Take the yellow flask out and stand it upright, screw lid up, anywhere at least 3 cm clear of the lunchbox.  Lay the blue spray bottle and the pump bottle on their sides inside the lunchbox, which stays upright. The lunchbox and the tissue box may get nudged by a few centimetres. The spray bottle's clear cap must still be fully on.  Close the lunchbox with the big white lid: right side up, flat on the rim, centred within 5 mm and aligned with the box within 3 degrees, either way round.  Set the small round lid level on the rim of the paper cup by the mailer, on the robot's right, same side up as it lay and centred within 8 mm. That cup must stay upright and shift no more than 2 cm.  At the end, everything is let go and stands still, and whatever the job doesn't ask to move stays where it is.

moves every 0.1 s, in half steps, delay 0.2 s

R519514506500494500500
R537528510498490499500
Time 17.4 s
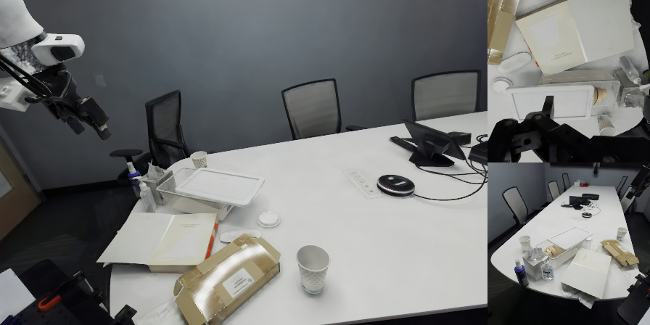C528 R404542381505595532410490543088e352463253

R570554519496480499500
R596574528497472497500
R625594536493464496500
R642608543491460495500
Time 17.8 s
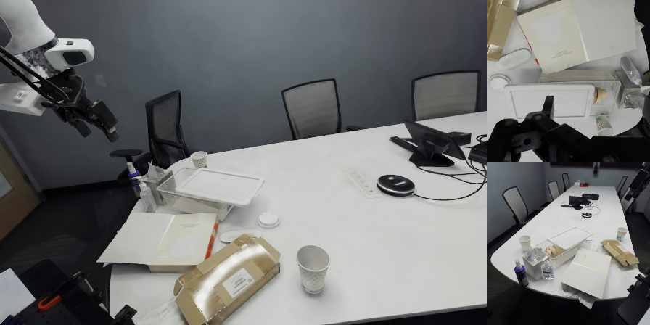C528 R409545382504594533408491538088e355461257

R651614553491456495500
R657616561489454494500
R659618566491454495500
R662618569491454495500
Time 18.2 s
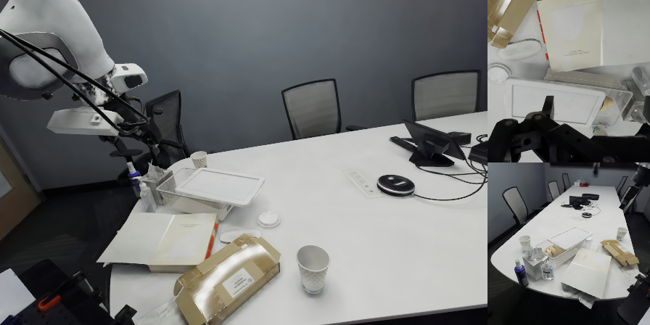C528 R427560385500595532402493520088e368453274

R664620570492454493500
R669620570490454492500
R669622570491452490500
R667622569490452492500
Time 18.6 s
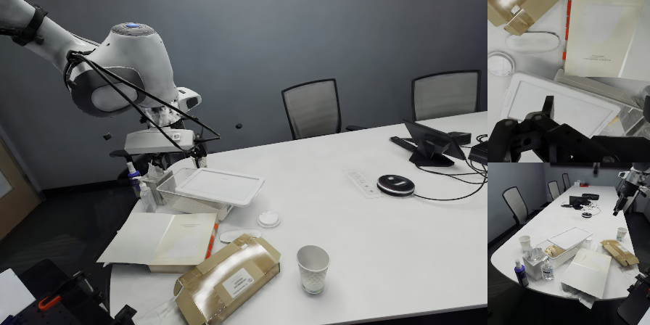C528 R449577392495595529400495499088e383453301

R665624568491452495500
R665624566492452497500
R663624568494452498500
R662624569496452501500
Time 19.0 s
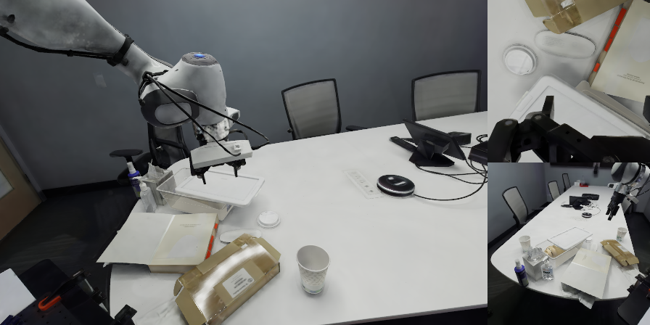C528 R471593398494597523403500477088e395464329

R659624573497454501500
R657626574498454499500
R633640583498458499500
R609654590498462499500
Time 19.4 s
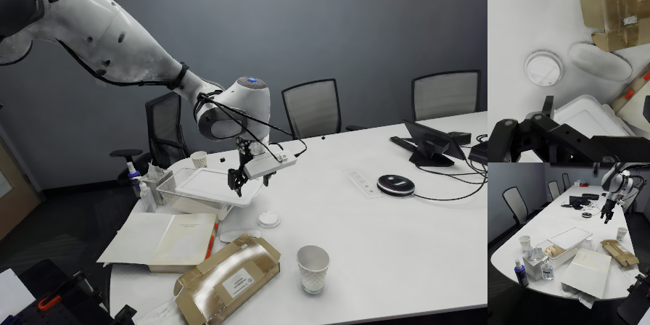C528 R493611405491598518410500456088e410484344

R564654593498472499500
R529648594498480499500
R508622583500488500500
R497594571500494500500
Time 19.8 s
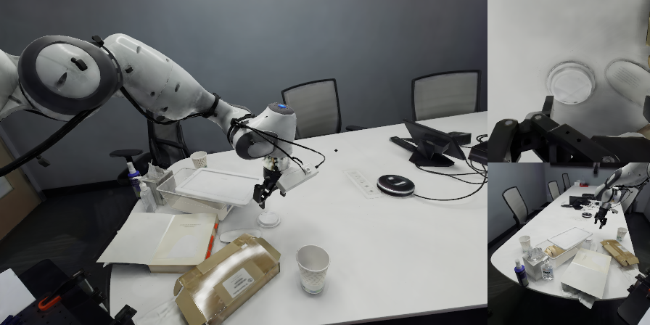C528 R506632414489598515419500442088e423510350

R499562554
R503540541
R507518528
R509506518
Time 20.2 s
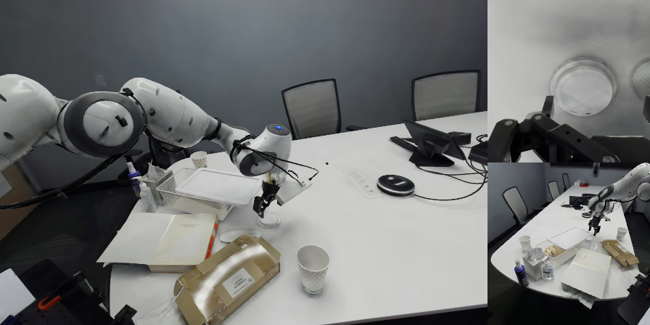C528 R504648423489598515421500439088e425527352

R509498510
R509494505
R506494502
R503494503
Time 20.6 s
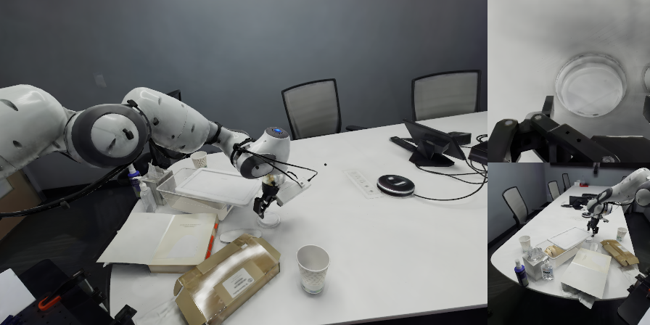C528 R504650426489598515421501439088e425532352

R503496503
hold
hold
hold
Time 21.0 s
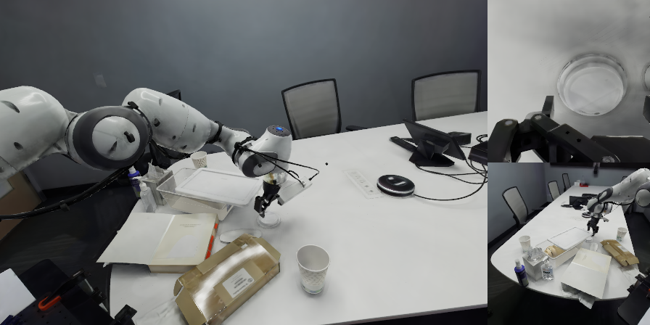C528 R505649426489598515421500439088e426533352

hold
hold
hold
hold
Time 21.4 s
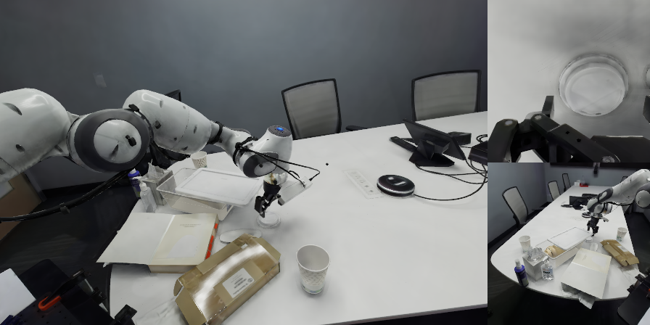C528 R505649426488598515421500439088e426534351

hold
R494516506
R490532511
R489546515
R489552515
R494548513
R499540510
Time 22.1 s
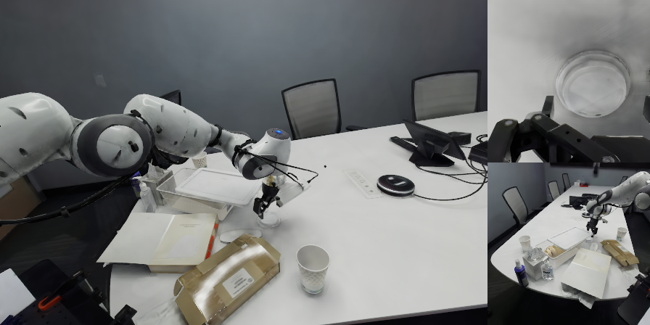C528 R503653427488598514421499439088e426537352

R501528509
R504520508
R504510506
R505504504
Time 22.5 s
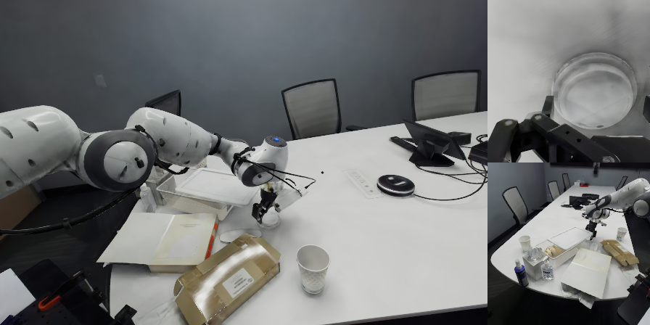C528 R502659428488598514421499439088e425543351

R503502503
hold
hold
hold
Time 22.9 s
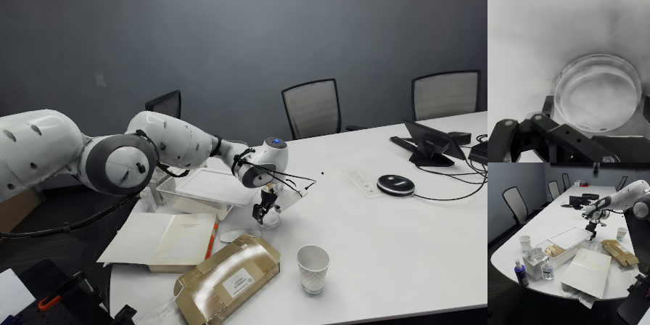C528 R502659428488598515421500439088e425545351

hold
hold
R500500500500500500460
R500500500500500500460
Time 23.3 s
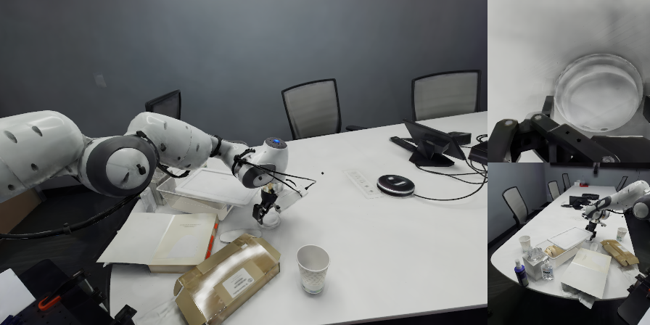C528 R502660429488598515421500439088e425545351

R500498500500500500460
R500498500500500500460
R500500500500500500460
R500500500500500500460
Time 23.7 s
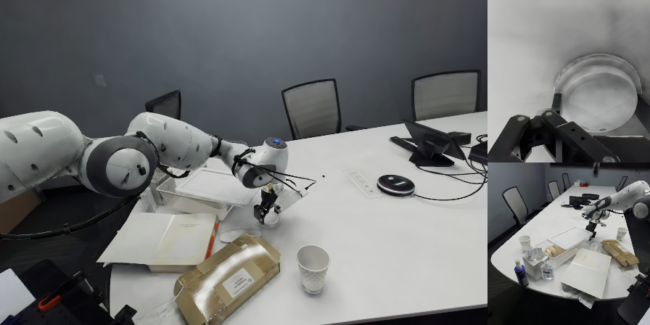C528 R502660429489598515421500439074e425546350

R504480495
R506462489
R517430470
R523402451
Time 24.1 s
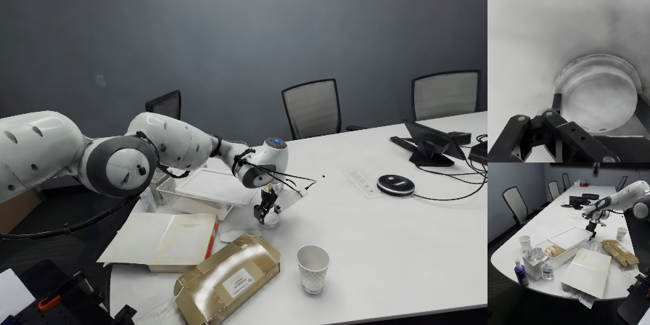C528 R502659429489598515421500439074e426544350

R532378418499502502490
R535366389499504502490
R532366361499506502490
R523370343497506501490
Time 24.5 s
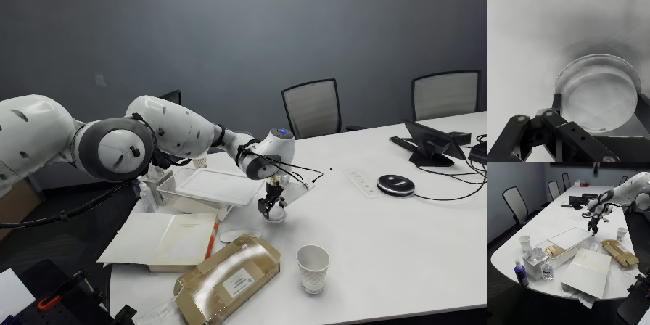C528 R509648424489598516420501441074e427534349

R508388327497508501490
R492406318499508502490
R473432310499508502490
R460452305499508502490
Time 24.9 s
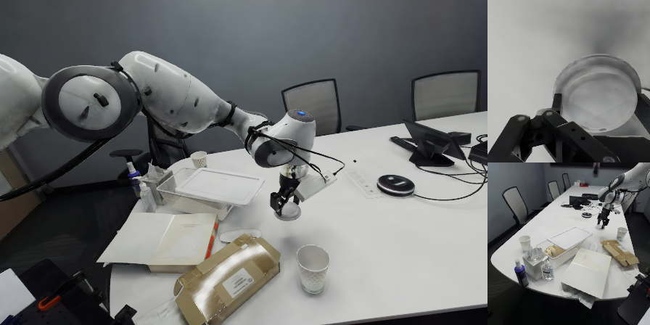C528 R518631404490598516417500444074e430514344

R452470317502506501490
R447482332503506499490
R449486364
R450486392504504499490
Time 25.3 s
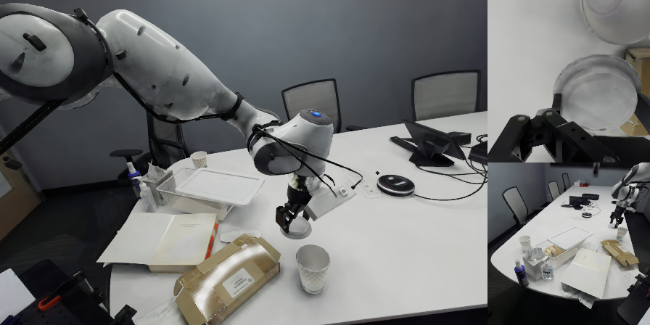C528 R519626378489598514415498448074e430499336

R457484422
R463482441505504497490
R470482463505502497490
R476482477505502497490
